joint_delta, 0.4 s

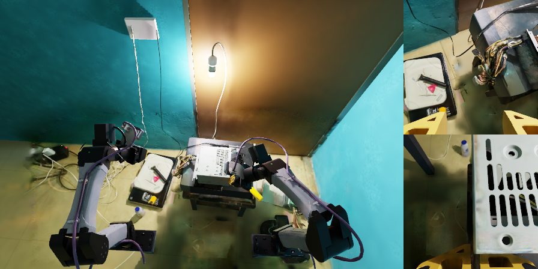R joints 22 78 52 -43 -37 -54, 226 -109 142, 3 67 -74, 99 -10 -5, 1. L joints 6 70 71 -58 26 21, 298 265 255, 53 -40 -75, -44 -88 16, 35. Camera -112 8 999, 55 1 -83, 3 -100 1

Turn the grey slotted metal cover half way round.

R451629707258421216499 L449507395705662574499
